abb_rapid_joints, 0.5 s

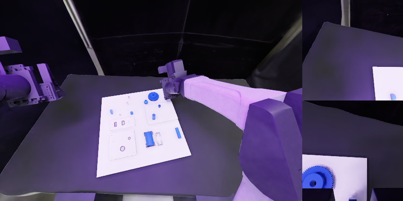R joints 17 118 85 -18 2 2, 478 -103 37, 60 16 -78, 26 -96 1, 11. L joints 12 73 72 -40 0 -1, 338 319 218, 73 15 -66, 21 -98 1, 73. Camera 121 -17 510, 57 0 -82, 1 -100 0
T_ROB_R: MoveAbsJ [17.4,118.1,84.9,-18.2,1.6,1.6], vmax, fine, tool0;
T_ROB_R: g_MoveTo 11.3;
T_ROB_L: MoveAbsJ [11.8,73.3,71.9,-40.0,0.4,-0.9], vmax, fine, tool0;
T_ROB_L: g_MoveTo 73.0;

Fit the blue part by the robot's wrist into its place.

T_ROB_R: MoveAbsJ [19.1,113.4,86.8,-26.0,2.7,3.4], vmax, fine, tool0;
T_ROB_R: g_MoveTo 0.3;
